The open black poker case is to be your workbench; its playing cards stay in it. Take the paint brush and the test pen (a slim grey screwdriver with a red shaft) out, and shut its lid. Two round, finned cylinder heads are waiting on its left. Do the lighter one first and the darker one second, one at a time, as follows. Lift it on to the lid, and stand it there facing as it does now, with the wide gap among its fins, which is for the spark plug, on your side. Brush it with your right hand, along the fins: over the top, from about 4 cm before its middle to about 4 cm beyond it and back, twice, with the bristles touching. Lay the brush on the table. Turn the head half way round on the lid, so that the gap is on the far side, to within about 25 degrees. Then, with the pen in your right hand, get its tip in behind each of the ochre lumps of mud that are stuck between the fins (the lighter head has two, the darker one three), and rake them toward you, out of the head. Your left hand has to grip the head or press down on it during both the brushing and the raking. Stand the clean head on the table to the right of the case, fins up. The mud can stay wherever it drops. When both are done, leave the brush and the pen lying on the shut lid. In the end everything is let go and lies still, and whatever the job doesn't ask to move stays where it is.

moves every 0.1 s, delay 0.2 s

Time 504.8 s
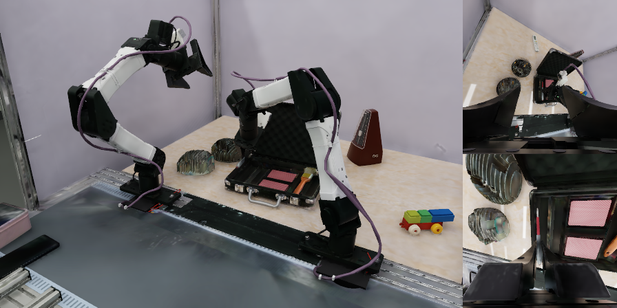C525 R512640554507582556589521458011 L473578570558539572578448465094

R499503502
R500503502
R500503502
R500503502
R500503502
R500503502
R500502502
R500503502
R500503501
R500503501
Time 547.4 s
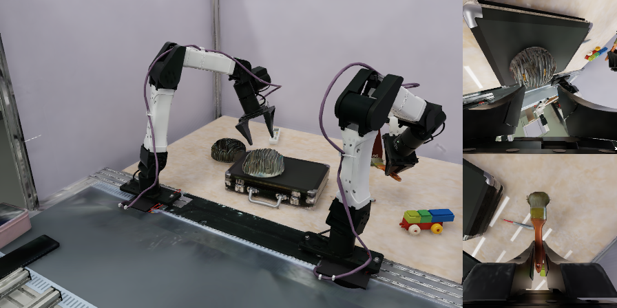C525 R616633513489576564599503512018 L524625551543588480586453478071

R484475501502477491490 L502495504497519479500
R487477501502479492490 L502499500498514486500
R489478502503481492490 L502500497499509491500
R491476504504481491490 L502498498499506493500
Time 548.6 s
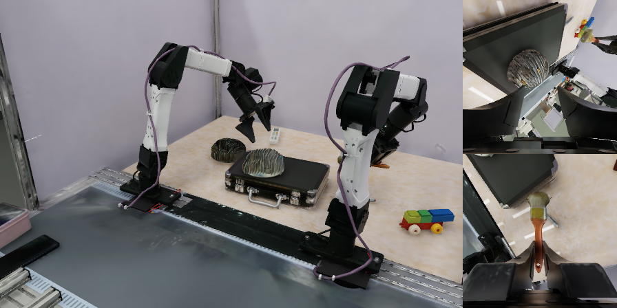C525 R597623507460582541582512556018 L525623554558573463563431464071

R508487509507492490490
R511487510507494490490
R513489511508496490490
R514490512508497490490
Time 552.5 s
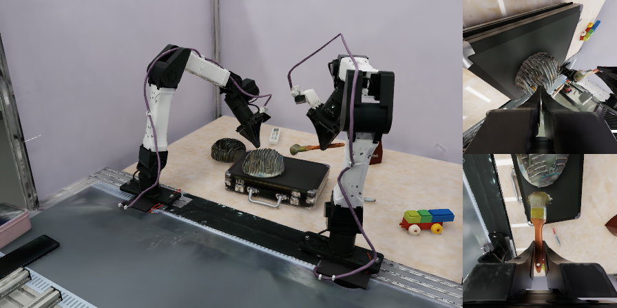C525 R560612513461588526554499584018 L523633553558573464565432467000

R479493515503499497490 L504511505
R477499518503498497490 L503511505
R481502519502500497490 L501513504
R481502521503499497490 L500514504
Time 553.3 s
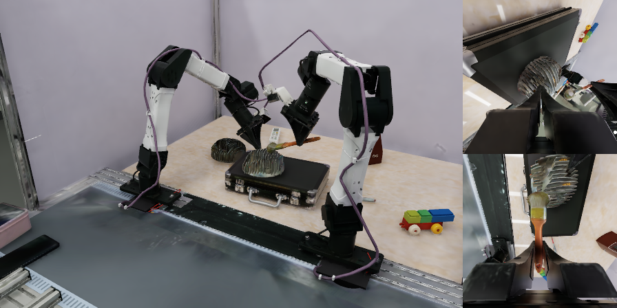C525 R547612518463590522546497589018 L524634554561571466562430466000

R488500517504500499490 L497516502499501503500
R490499516504500499490 L497517502499501503500
R492498515504501499490 L496517502499501504500
R492498515505500499490 L496518502499501504500
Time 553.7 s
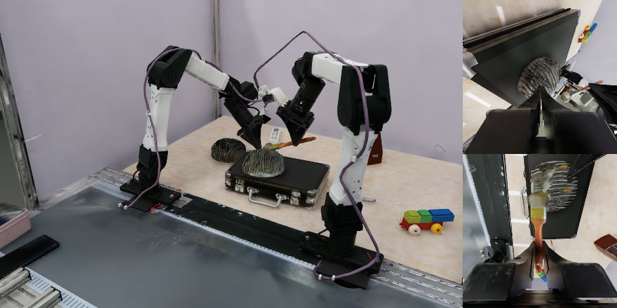C525 R544613520464591521544497590018 L524635554562571466562429466000

R492499514504500500490 L496519502499501504500
R494498513504501500490 L496519502499501504500
R496498512504502500490 L496519502499501504500
R497497511505502500490 L496518502499501504500
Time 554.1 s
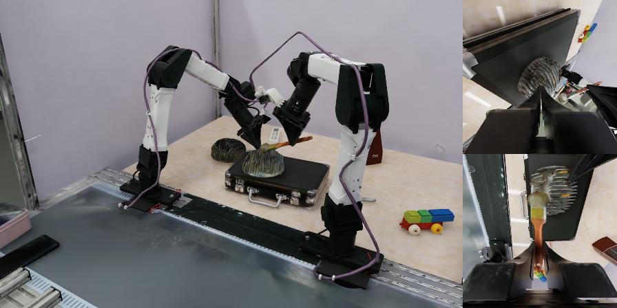C525 R542614521464591521542496590018 L524635554562571466562429466000

R498496510505502501490 L496519502499501504500
R498496510504502501490 L495517502500501504500
R498496509504502501490 L494515500500500505500
R499497508504501500490 L494512500501500505500
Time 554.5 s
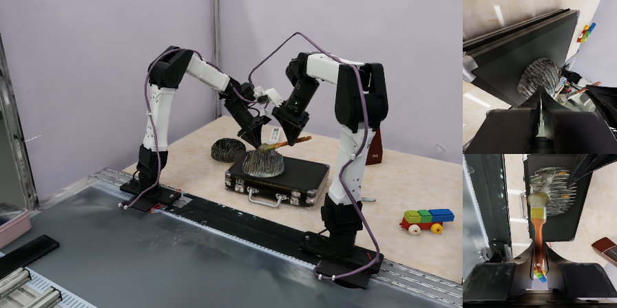C525 R541614522464591521543495590018 L525636555563569464560428467000

R499498506503501500490 L494512500501500505500
R499498504 L494512500501500505500
R500499501 L494512500501500505500
L494512500501500505500
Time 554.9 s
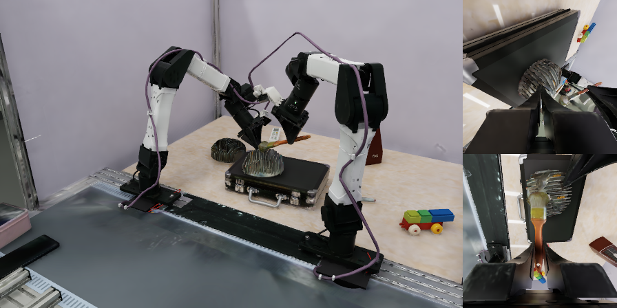C525 R541613524465590525544493589018 L525636555563569464560428467000

L494512500501500505500
L494512500501500505500
L494512500501500505500
L494512500501500505500
L494512500501500505500
R501505499499500499490 L494512500501500505500
R502511498499500498490 L494512500501500505500
R503516498498500497490 L494512500501500505500
R503522497497500496490 L494512500501500505500
R506518503497500496490 L494512500501500505500
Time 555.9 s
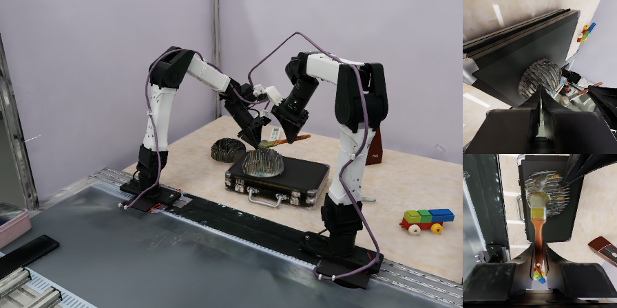C525 R541613524465590526544492589018 L525636555563569464560428467000

R507512510497500497490 L494512500501500505500
R510508518497500497490 L494512500501500505500
R512504524498499497490 L494512499501500505500
R515503528498500496490 L494512500501500505500
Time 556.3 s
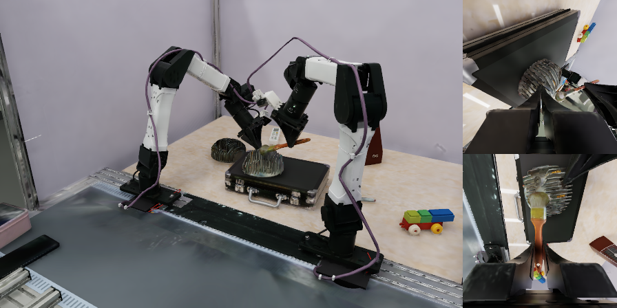C525 R542617526468592523544493589018 L525636555563569464560428467000

R517507527497499496490 L494512500501500505500
R517511525496499495490 L494512500501500505500
R518513522495499495490 L494512500501500505500
R518515519495499495490 L494512500501500505500
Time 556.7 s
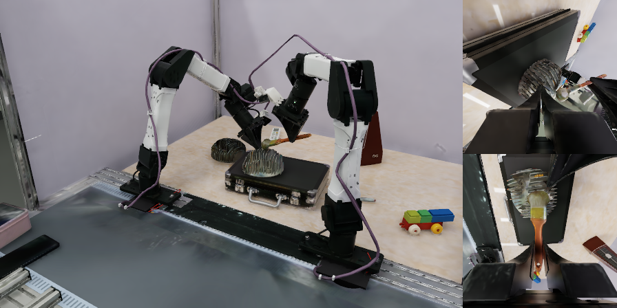C525 R545616535469592525545491589018 L525636555563569464560427467000

R516516516495498495490 L494512500501500505500
R514515508495498495490 L494512500501500505500
R512513501494499495490 L494512500501500505500
R507509489494499495490 L494512500501500505500
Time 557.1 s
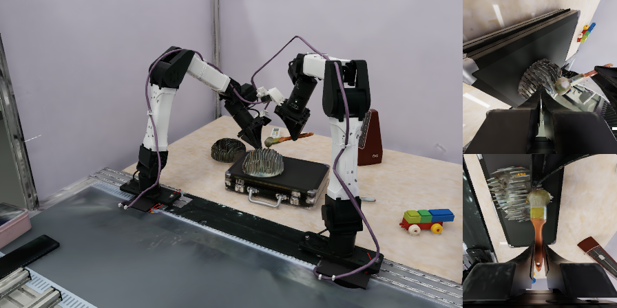C525 R548619544472593524545490589018 L525636555563569464560427467000

R503506481494499496490 L494512500502500505500
R500505472494499496490 L494512500501500505500
R498504464494499496490 L494512500501500505500
R495504455493499496490 L494512500502500505500
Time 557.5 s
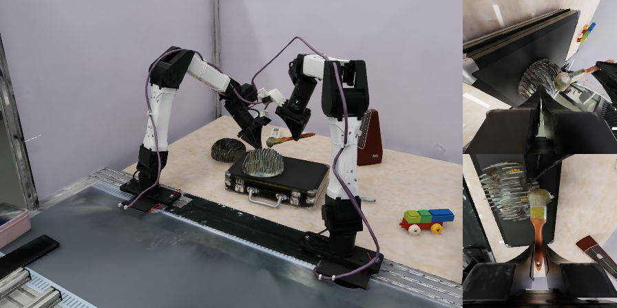C525 R549619544474593525545489589018 L525636555563569464560427467000

R493505450492499496490 L494512500502500505500
R493509449491500497490 L494512500502500505500
R495513450490501496490 L494512500502500505500
R497515455491502496490 L494512500502500505500
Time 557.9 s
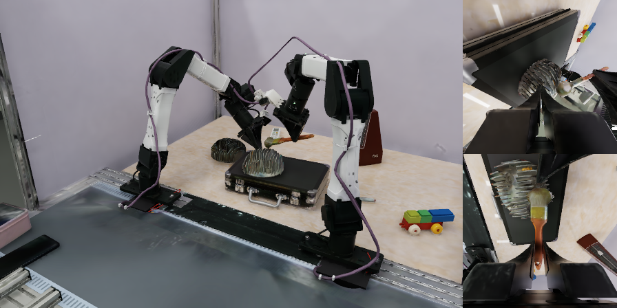C525 R546618536476594525543487589019 L525636555563569464560427467000

R496517459491501496490 L494512500502500505500
R497516468492501497490 L494512500502500505500
R499514476493501498490 L494512500502500505500
R504510490493501498490 L494512500502500505500
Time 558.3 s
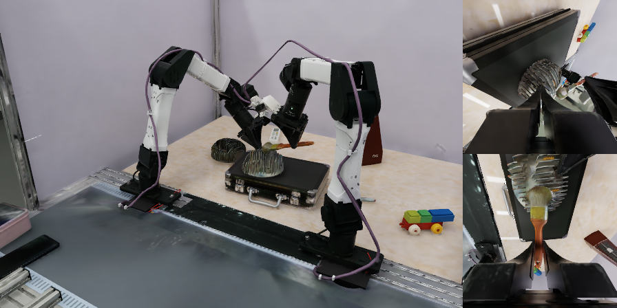C525 R544620527479595522543488589018 L525636555563569464560427467000

R508508499494501497490 L494512500502500505500
R511508507493500496490 L494512500502500505500
R513508515493500496490 L494512500502500505500
R517510522494500495490 L494512500502500505500
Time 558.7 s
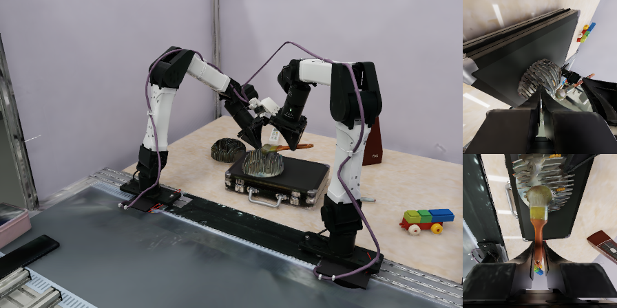C525 R544620526480596521544490589018 L525636555563569464560427467000

R517511526495500495490 L494512500502500505500
R517513526496499495490 L494512500502500505500
R517515525495499495490 L494512500502500505500
R517517521495499494490 L494512500502500505500
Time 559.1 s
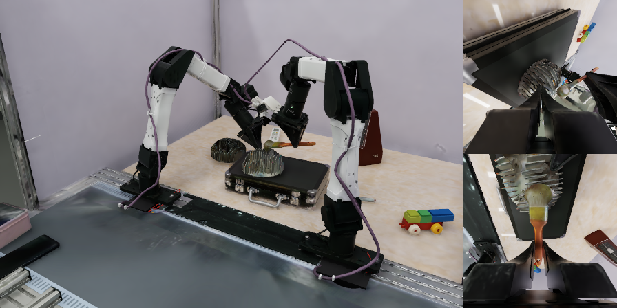C525 R548621535483597519545491589018 L525636555563569464560427467000

R517518518494499494490 L494512500502500505500
R514516509494498494490 L494512500502500505500
R512514502494498494490 L494512500502500505500
R509508489494499495490 L494512500502500505500
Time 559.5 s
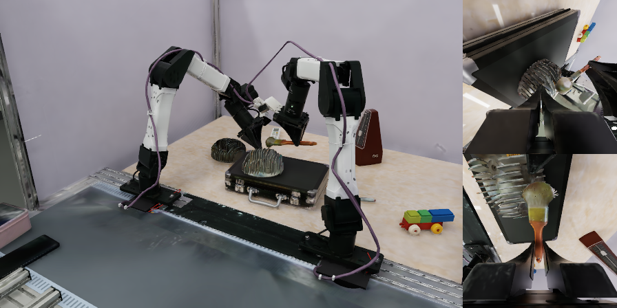C525 R550624543485597518545491589018 L525636555563569464560427467000

R505505480494499495490 L494512500502500505500
R502504472494499495490 L494512500502500505500
R501503464494500495490 L494512500502500505500
R498503455493500495490 L494512500502500505500
